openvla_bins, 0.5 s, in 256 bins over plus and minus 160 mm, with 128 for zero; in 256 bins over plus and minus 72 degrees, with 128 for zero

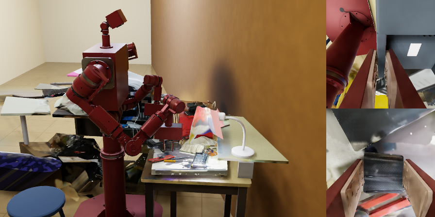R 27 205 1798, 0 87 50, 100 3 -5, 34. L -51 113 2117, -9 99 7, 95 10 -29, 6. Camera 890, 0 -94 -34

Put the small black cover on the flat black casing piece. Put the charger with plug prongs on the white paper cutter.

139 103 163 128 191 151 0 128 128 128 128 128 128 0
